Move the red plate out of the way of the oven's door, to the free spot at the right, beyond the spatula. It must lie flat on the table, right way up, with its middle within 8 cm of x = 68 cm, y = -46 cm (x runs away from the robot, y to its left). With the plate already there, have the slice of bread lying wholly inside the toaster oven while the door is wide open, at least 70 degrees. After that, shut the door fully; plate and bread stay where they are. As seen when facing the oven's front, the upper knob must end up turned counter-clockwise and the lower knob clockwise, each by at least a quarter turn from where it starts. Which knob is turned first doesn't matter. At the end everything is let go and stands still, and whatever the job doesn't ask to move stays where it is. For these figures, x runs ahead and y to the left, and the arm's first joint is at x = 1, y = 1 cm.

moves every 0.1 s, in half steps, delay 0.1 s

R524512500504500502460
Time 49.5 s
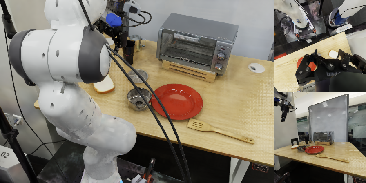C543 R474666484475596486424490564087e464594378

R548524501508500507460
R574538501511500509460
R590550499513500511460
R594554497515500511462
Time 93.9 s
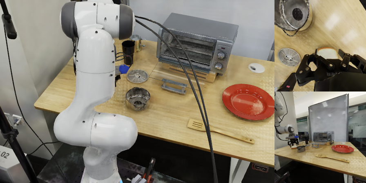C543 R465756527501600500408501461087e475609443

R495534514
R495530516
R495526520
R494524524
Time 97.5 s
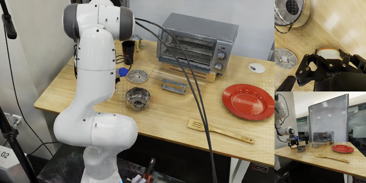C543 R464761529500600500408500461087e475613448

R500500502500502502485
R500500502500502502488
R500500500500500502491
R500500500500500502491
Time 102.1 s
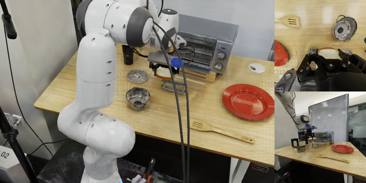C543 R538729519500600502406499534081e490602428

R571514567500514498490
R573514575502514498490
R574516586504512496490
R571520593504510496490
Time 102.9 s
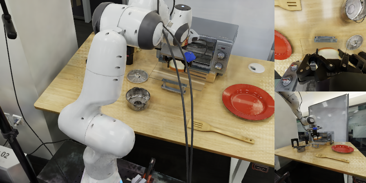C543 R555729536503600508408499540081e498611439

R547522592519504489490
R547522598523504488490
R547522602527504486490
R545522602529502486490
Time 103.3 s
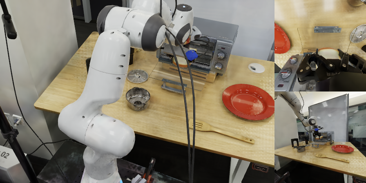C543 R561730549509598520409500540081e500616444

R541522595529502486490
R538520587529502486490
R536520581529500486490
R533518577529500486490
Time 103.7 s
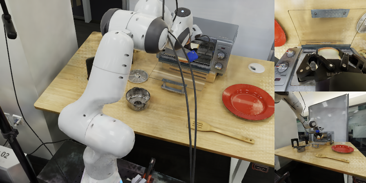C543 R565731558515594532409500542081e502620447

R533518575529500486490
R531518574529500486490
R531522574529498486490
R531524576529498488490
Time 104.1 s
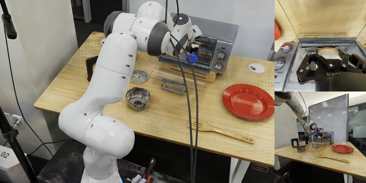C543 R569731567521587545409500542081e505624449

R529532572523498490490
R527540568517498493490
R520536554510498495490
R518534551506498496490
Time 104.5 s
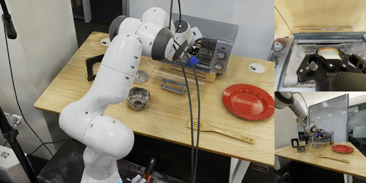C543 R573734574525580554409500542081e508631453

R517532547506498496490
R515530545506498496490
R509528539
R508530533
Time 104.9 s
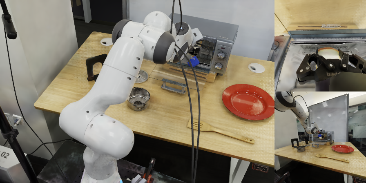C543 R575737578525579556409500542081e509635455

R504532526502498498490
R504532524
R502534522500498498490
R501536520
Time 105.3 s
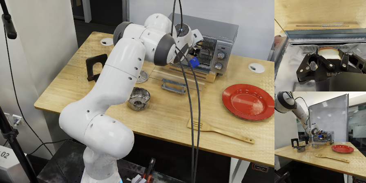C543 R575738579525579556409499542081e510638456

R499532518498498498490
R499528518
R499522518
R499518518
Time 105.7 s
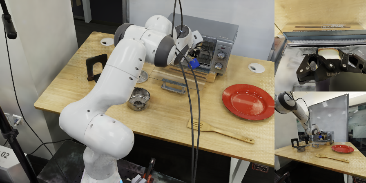C543 R576741579525579556409499542081e511640456

R497518516
R497518516
R497518514
R499514510
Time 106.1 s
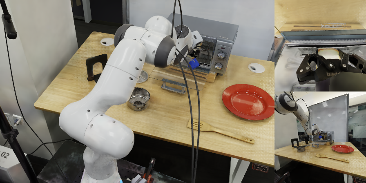C543 R575741581525579556409499542081e510641457

R502508504
R502504500
R500502496
R500502494
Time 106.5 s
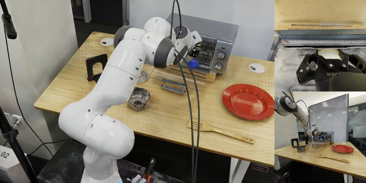C543 R575743582526579556409501541081e510643458

R500502494
R500502494
R498502494
R498502494
R498500496
R498500496
R498500496
R498500496
R498500496
R498500496
R498500496
R498500496
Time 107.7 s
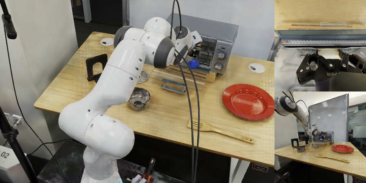C543 R576743582526579556409501541081e510643458

R498500496
R498500496
R498500496500500502514
R498500496500500502507
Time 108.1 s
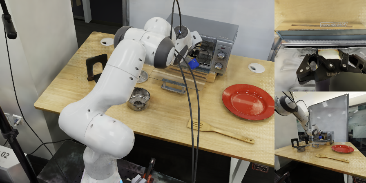C543 R576743582526579556409501541081e510643458

R498500496500500502507
hold
R498494502
R498494502
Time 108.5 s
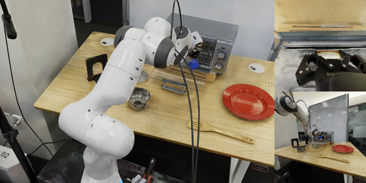C543 R576743581525580555409500541087e510643458

R498494502
R498496502
R498496502
R498496504
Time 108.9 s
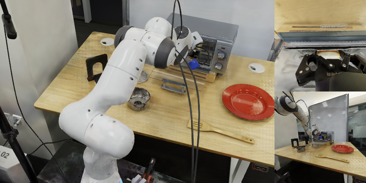C543 R576743581525580555409500542087e511642458

R500496504
R502496502
R498496496498500498500
R497498490496500500500
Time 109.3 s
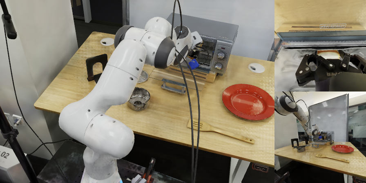C543 R575743581525580555409499542087e511642458

R497500488
R495500484492500501500
R493500481490500503500
R497498484492500501500
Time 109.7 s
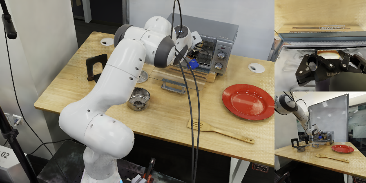C543 R574743580524581554409499541087e510641457

R497496482490500503500
R495498480488500503500
R497500484490500503500
R499502486492502501500
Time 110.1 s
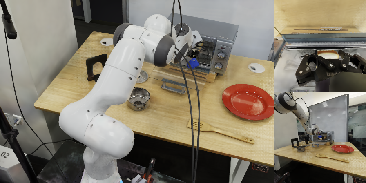C543 R574742578522583551409499541087e510639457

R499504490
R501506492
R500506494
R500506494
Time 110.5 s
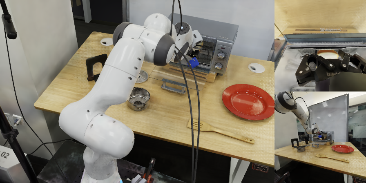C543 R573742578522583551409499541087e510638456

R500506494
R500504496
R500504498
R500504498
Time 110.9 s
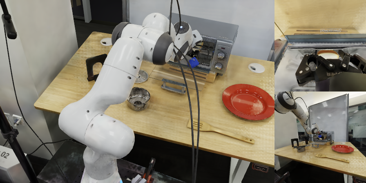C543 R574742577523584549409500542087e509638457

hold
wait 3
R496490498
R494480494
R493466487
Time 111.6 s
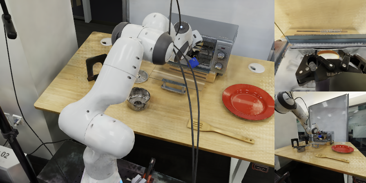C543 R574742577522584549409500542087e508637456

R489454481
R484442469
R481434459
R474434440
